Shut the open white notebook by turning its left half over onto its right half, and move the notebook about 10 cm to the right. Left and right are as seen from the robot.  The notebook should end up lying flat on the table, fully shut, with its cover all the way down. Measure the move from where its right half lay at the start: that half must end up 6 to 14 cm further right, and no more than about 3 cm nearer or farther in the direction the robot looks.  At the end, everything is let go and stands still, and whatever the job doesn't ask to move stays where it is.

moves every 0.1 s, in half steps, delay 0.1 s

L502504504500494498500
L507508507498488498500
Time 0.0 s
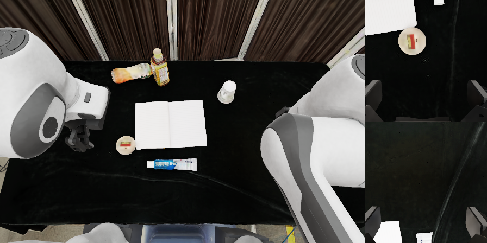C569 R570645289502600497495497400086e560559173 L445644300499600499492499400085e436559183

L516520520495470494500
L525532532493452493500
L537550548489434489500
L545562562484422486500
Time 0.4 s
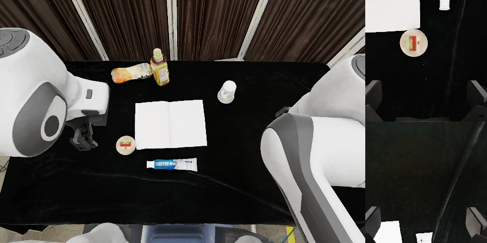C569 R570645289502600497495497400086e560559173 L446645302502600499507498400085e436558185

L546572572480414484500
L544576576480410484500
L542578578480410484500
L540578576480408484500
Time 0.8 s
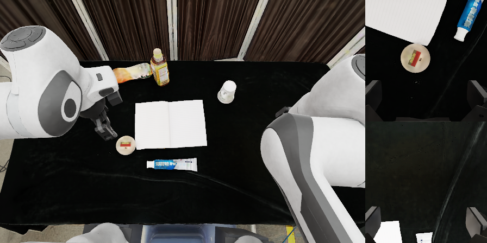C569 R570645289502600497495497400086e560559173 L452654310511599495547490412085e439554199

L538578575480408484500
L534578573482408484500
L530580573482408484500
L527582572482408484500
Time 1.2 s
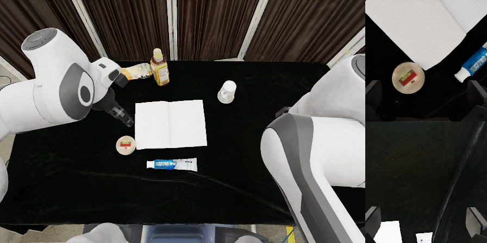C569 R570645289502600497495497400086e560559173 L457665319521598495580480443085e441551215

L521578566482414484500
L518576560484420486500
L513566551487432487500
L510556543489442489500
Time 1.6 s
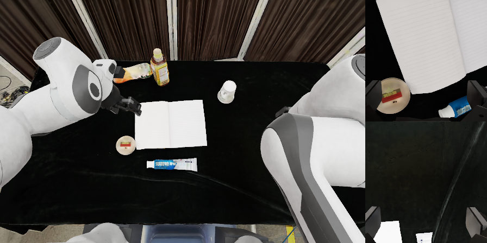C569 R570645289502600497495497400086e560559173 L459675327530595499594470482085e441551228

L509540533491456491500
L507530527493468493500
L508518519496480496500
L508512515498488496500
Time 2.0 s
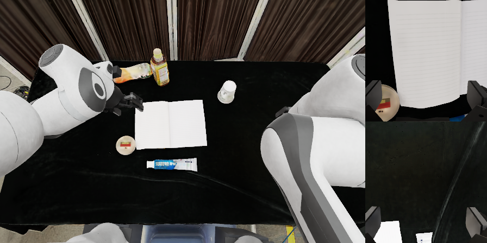C569 R570645289502600497495497400086e560559173 L460680331533594502594467503085e441552234

L507508511498492498500
L507508511500492498500
L507510509500492498500
L507510509498494498500
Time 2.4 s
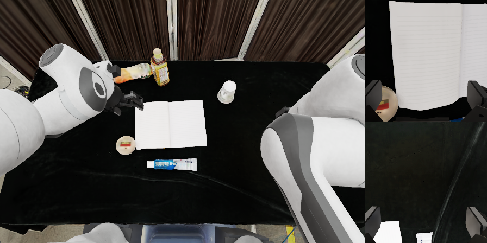C569 R570645289502600497495497400086e560559173 L460680332533594502594467505085e441552235

L505510506
L503508506
L503506506
L500502504
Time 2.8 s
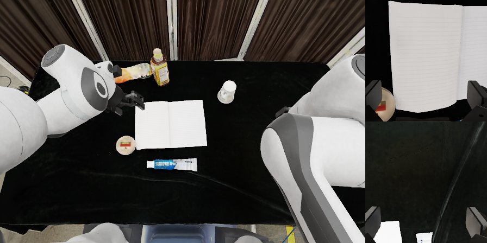C569 R570645289502600497495497400086e560559173 L461682332534594502594466507085e441552236

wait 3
L500498498
L500498496
L500498496
L500498496
L500498496
L500498496
L500508500
L498520502
L497554506
L495588513
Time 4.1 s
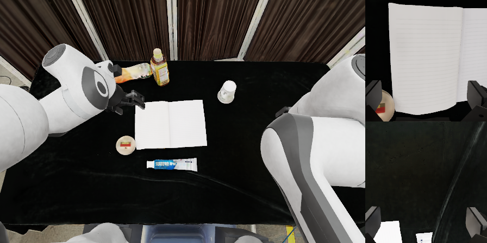C569 R570645289502600497495497400086e560559173 L461682333534594502594466508085e441553239

L495622513500506500500
L497642510500508500500
L501634508500508500500
L505618512500506500500
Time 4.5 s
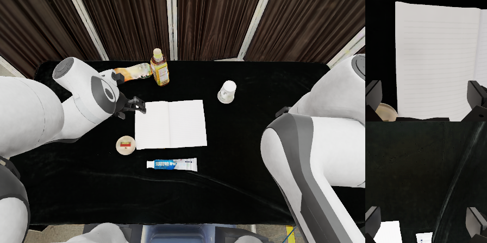C569 R570645289502600497495497400086e560559173 L460697334534594503594466509085e440556249

L514588515500506500500
L516564518502506500500
L518540518504506500500
L520526516504506500500
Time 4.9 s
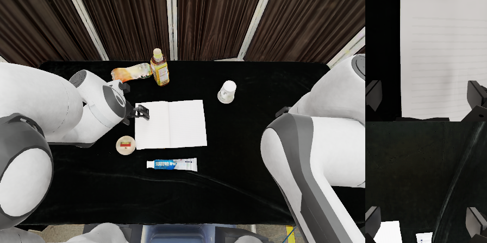C569 R570645289502600497495497400086e560559173 L461710334534594501594466509085e440562261

L513516513504506500500
L509510509504506500500
L503508510504506500500
L501508508504506500500
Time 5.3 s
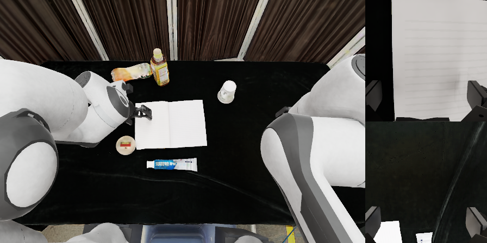C569 R570645289502600497495497400086e560559173 L463712335534594502594466509085e441563263

L501508508502506500500
L501508508502506500500
L501508506
L500508504
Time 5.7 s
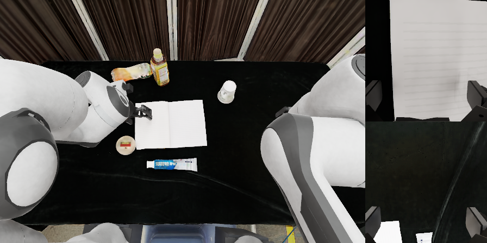C569 R570645289502600497495497400086e560559173 L463712335534594502594466507085e441563263

L500506502
hold
hold
hold
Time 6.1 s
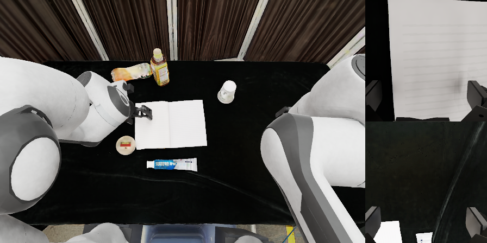C569 R570645289502600497495497400086e560559173 L463713335535594502594465506085e441564264

hold
hold
hold
hold
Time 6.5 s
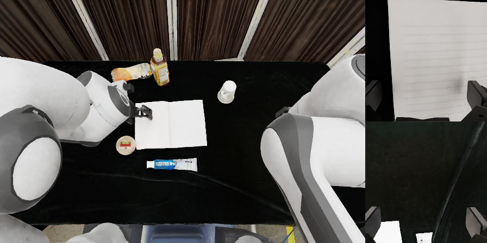C569 R570645289502600497495497400086e560559173 L463713336534594502594466506085e441564264

L506496499
L514496501
L522496502
L530496501
L530492501501498490500
L530486501500496482500
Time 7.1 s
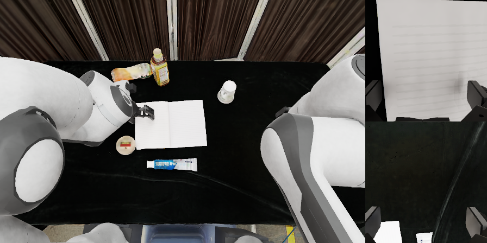C569 R570645289502600497495497400086e560559173 L466713336535594502594465505085e442564264

L522480502501498468500
L516474500501500456500
L512468501501502450500
L510464503502502445500
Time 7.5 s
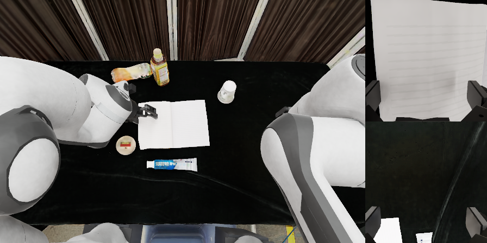C569 R570645289502600497495497400086e560559173 L470711336548588504588452506085e440564264

L519464504502502458492
L526466503501502468492
L534462503500502482476
L542454502499502488483
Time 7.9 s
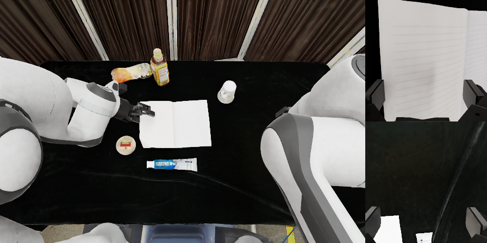C569 R570645289502600497495497400086e560559173 L471706336563577505577437505076e435564264

L544442500499502494467
L546426497498500498482
L548420495495498507467
L551418491493498515482
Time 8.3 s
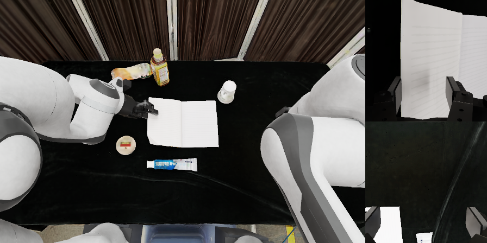C569 R570645289502600497495497400086e560559173 L476701338565576506576435504042e436563262

L553428485494500525467
L550438481493502531482
L552450479494502539476
L554458476494500543491
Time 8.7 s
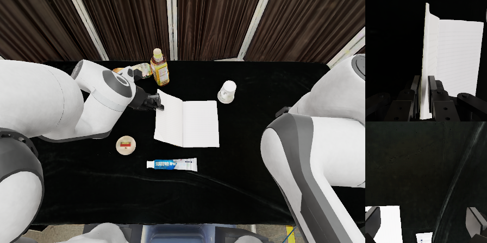C569 R570645289502600497495497400086e560559173 L486691340558581505581442505008e441559255

L552468481495498549493
L549474483495498553500
L551482485494498555500
L551488489493498553500
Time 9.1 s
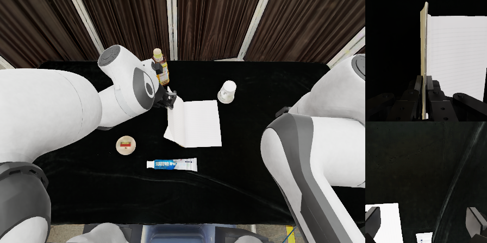C569 R570645289502600497495497400086e560559173 L495686339537593503593463505003e447557250

L554492493495496553497
L554498496493496553497
L557506502494496555497
L559510510494496555497
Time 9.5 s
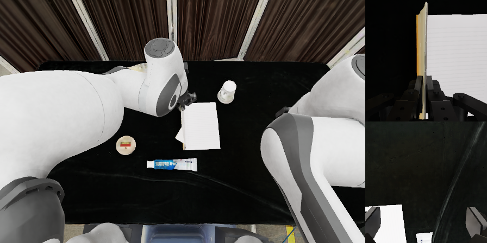C569 R570645289502600497495497400086e560559173 L506684337512599502599488504003e451558250

L562518516494496557497
L564522520496494557497
L565528526498494559497
L565532530500494558497
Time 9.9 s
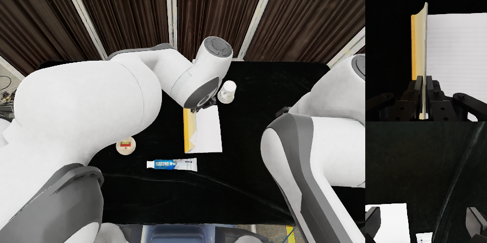C569 R570645289502600497495497400086e560559173 L518685335486599498599514503003e460563257

L562542532502494556497
L552546535503494552497
L540544538504494544497
L518528538505494534497
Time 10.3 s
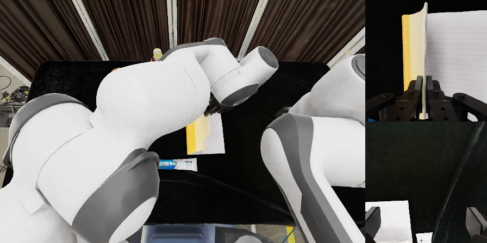C569 R570645289502600497495497400086e560559173 L530691334464593495593536502003e474575266

L506522540507492525497
L496512539508492521497
L492508537510494519497
L489504533510494519497
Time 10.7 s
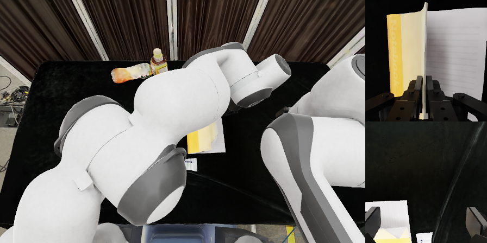C569 R570645289502600497495497400086e560559173 L535697335456589494590545501003e482585270

L489504529510494519497
L489502527510494517497
L489502527510494515497
L489502527510494515497
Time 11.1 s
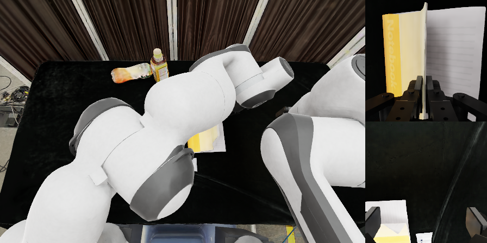C569 R570645289502600497495497400086e560559173 L537700335452588493588548501003e485589271

L487502527512494515497
L483498528511496513497
L481494526511496511497
L479488526511496511497
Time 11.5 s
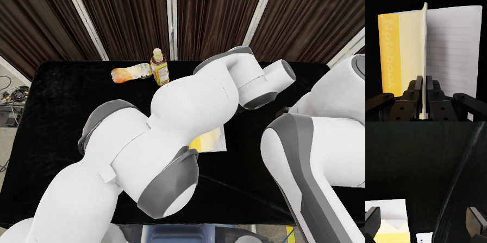C569 R570645289502600497495497400086e560559173 L538702335451587494587549501003e487592272

L479484526511494511497
L479484526511494511497
L477484527511494511497
L482488520507496509497
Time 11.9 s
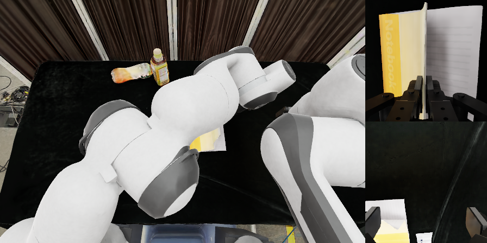C569 R570645289502600497495497400086e560559173 L538702337450586495586551503003e487592272

L487494513505498506497
L493500507
L496502502
hold
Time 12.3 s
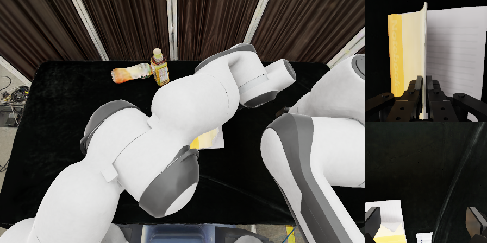C569 R570645289502600497495497400086e560559173 L536701339447585497584553505003e487593272

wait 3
L506498495
L511498491
L517500486
L520500484
L517500486
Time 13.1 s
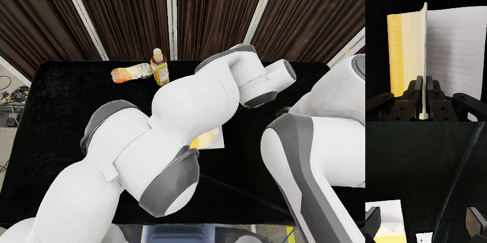C569 R570645289502600497495497400086e560559173 L536701338447585497584553505003e487593272

L513500491
L515504492500500500514
L521506494500498500510
L528506495500500500527
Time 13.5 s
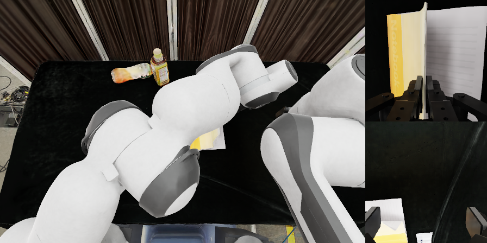C569 R570645289502600497495497400086e560559173 L537701338447585497584553505009e488593272

L534506495500500500515
L538494494499500494533
L540482496501500488520
L536466494500498478533
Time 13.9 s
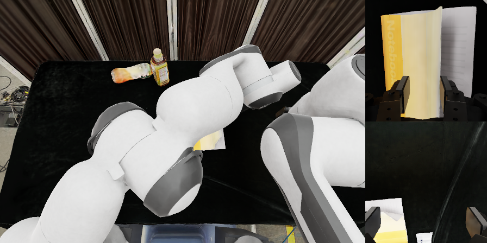C569 R570645289502600497495497400086e560559173 L540701338447585497585553505038e489595272

L532452495501498470521
L513440491500498460532
L490432483499498452519
L465434475497500452519
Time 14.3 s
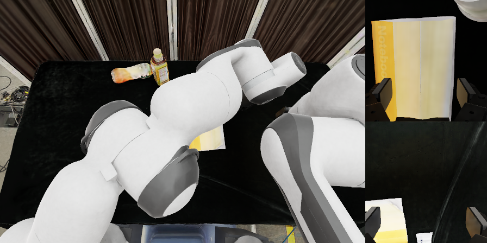C569 R570645289502600497495497400086e560559173 L546696341458591499591542507072e486591272

L446438467498502456506
L444454464497504466500
L454468461497504474500
L472484461496504482500
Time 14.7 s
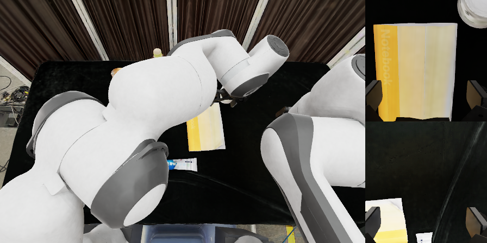C569 R570645289502600497495497400086e560559173 L541687342476597500597524508084e475578269

L488494463497504486500
L499500468497504490500
L501500474497504490500
L502498478497502490500
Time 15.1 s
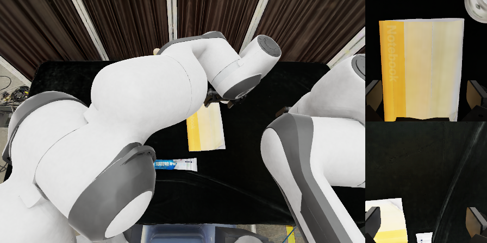C569 R570645289502600497495497400086e560559173 L538686340479598500597521508084e471574266

L500496480497502490500
L494496483497502494500
L490496485
L493498491
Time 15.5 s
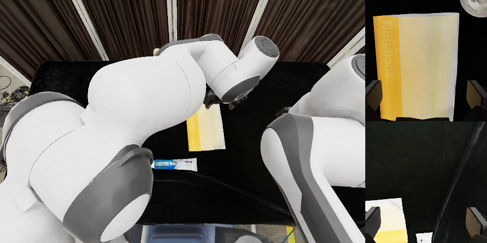C569 R570645289502600497495497400086e560559173 L539686338482598499598518507084e471573265

L498500496
hold
L502504502
L502504504
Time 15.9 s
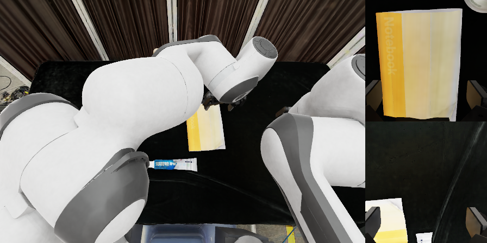C569 R570645289502600497495497400086e560559173 L538686337482598499598518507084e470571264

L502504504
L502504504
L502504504
L504504504
L504504502
L504504502
L504504502
L504504502
L504502502
L504500502
L504500502
L504498504
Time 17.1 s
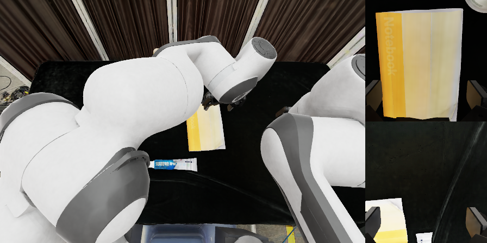C569 R570645289502600497495497400086e560559173 L538686337482598499598518507084e470571264

L504498504
L502498504
hold
hold
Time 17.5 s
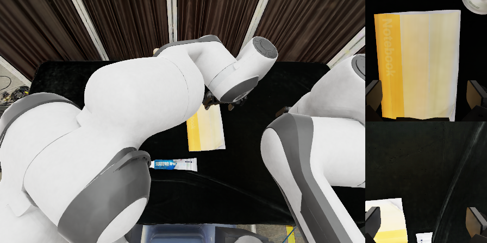C569 R570645289502600497495497400086e560559173 L539686337483598499598517507084e470572264

done
